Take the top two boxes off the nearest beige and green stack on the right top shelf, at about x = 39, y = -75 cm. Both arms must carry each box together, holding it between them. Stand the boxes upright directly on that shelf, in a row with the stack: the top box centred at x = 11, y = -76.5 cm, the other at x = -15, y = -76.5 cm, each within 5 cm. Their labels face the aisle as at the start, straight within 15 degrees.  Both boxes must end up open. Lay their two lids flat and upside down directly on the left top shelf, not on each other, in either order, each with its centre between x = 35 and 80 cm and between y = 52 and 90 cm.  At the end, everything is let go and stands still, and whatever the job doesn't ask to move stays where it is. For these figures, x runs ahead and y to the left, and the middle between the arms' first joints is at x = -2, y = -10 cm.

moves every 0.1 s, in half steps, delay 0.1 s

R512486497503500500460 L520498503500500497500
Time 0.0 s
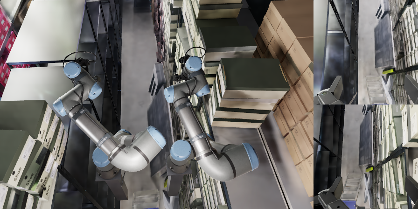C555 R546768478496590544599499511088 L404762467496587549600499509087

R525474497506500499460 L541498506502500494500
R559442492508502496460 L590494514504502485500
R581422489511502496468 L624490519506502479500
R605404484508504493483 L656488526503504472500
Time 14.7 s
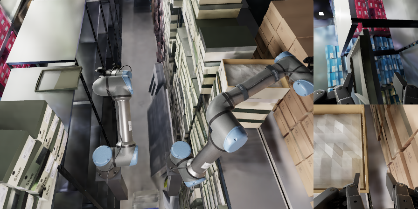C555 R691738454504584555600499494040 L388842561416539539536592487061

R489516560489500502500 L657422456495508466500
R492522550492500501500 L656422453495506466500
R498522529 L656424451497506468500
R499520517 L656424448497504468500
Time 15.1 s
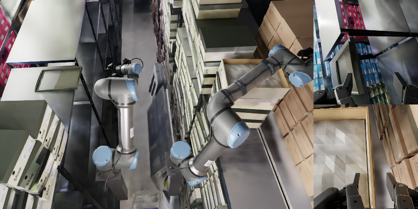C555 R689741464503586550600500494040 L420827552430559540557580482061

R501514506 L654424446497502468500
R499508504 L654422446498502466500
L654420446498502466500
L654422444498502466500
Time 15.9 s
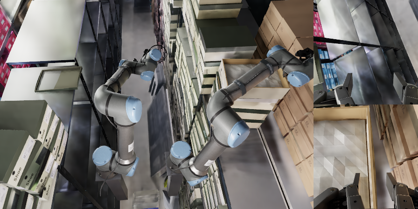C555 R689742464503587550600500494040 L476800532461584537585549478061

L650418438495498464500
L649418437494498465500
L649418437494498465500
L648418434492498464500
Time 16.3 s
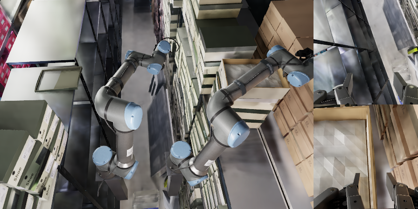C555 R689742464503587550600500494040 L500787522478592533593530478061

L648418434491498463500
L648418434489498462500
L648424434486496462500
L648422434486496462500
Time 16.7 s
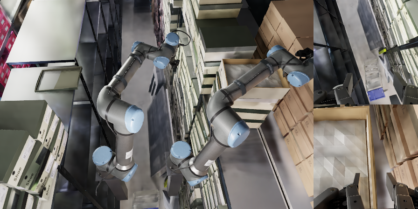C555 R689742464503586550600500494040 L528772510501596527598505479061

L650422436484496462500
L650424436484498462500
L651428437481498463500
L653428438481498463500
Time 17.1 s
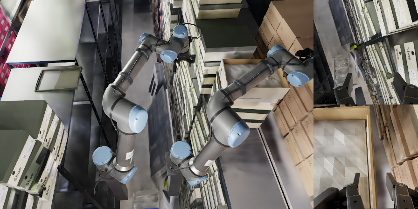C555 R689742464503586550600500494040 L559756497527595515595476482061

L656436443478496460500
L660442446476496462500
L660462456474496465500
L659476463474498468500
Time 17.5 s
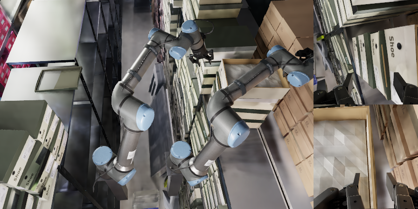C555 R689742464503586550600500494040 L585747489546589504588454489061

L621496477480498477500
L585502484487498485500
L538504494495500494500
L518500496
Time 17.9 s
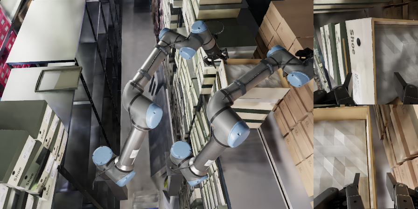C555 R689742464503586550600500494040 L602746487556583496582444495061

hold
hold
hold
hold
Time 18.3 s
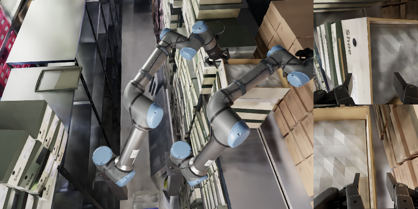C555 R689742464503586550600500494040 L603746486556582496582443494061

hold
R500508503 L504508498
R501516506 L507516498
R500530510 L514526498
R502540514 L518530496
R501544516 L520534497
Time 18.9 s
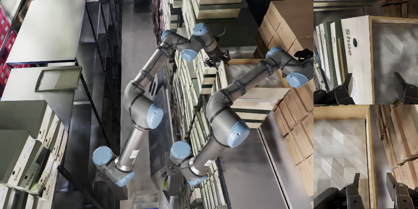C555 R689747466503586550600500494040 L605752486556582496582443494061

R501546518 L520534497
R499536514 L514522498
R500530510 L508514499
R500514503 L502506501
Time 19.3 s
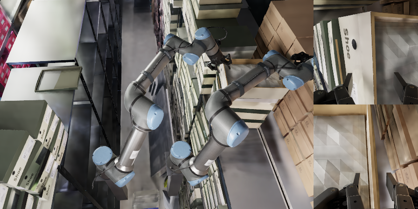C555 R689753469503586550600500494040 L608756486557582496582443494061

R500508503
hold
hold
hold
R501502498499500502461
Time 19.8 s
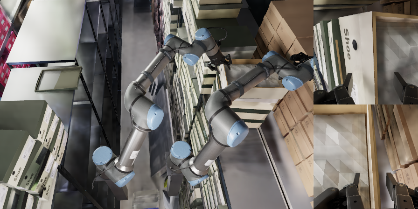C555 R689754469503586550600500494040 L608756486556582496582443494061

R501502498499500502461
R500504500499500502461
R500504500500500500476
R500502500500500500492
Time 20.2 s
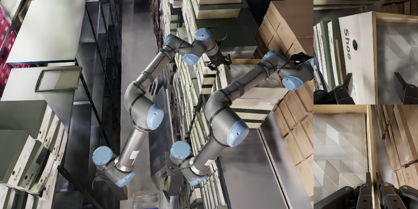C555 R689754469503587550600500494003 L608756486556582496582443494061

hold
hold
hold
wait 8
L500500500498500499460
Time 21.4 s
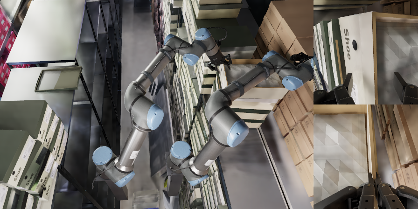C555 R689754469503587550600500494003 L608756486556582496582443494061

L500500500498500499460
L500500500500500500460
L500500500499500502460
L500500500499500502470
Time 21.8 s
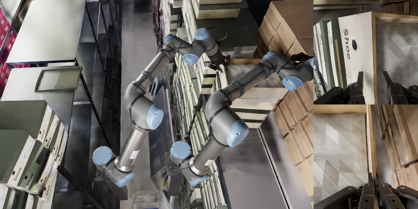C555 R689754469503587550600500494003 L608755486557582496582443495019

L503502500500500500479
R500498500 L502504501500500500483
R500496500 L502502501500500500483
R501482496 L501488496499500502483
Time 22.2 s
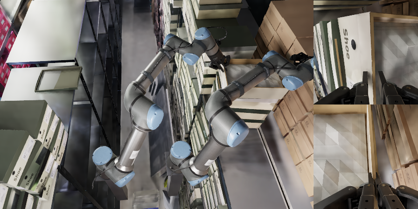C555 R689754469503587550600500494003 L608755486557582496582443495017

R502470491 L502474491
R503466490 L503470490
R503474490 L503474490
R502484494 L502486494
